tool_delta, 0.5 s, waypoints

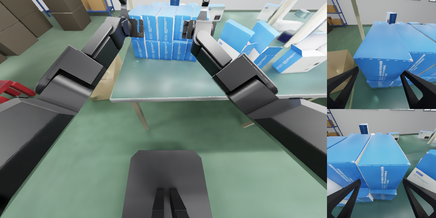R 178 216 601, 17 34 92, 98 -1 -18, 99. L -158 218 635, 18 34 92, 98 0 -19, 99. Base. Camera 382, 0 87 50, 100 0 0

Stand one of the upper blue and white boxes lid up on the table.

R509501523500500500465 L510503523500500500466 B500500500
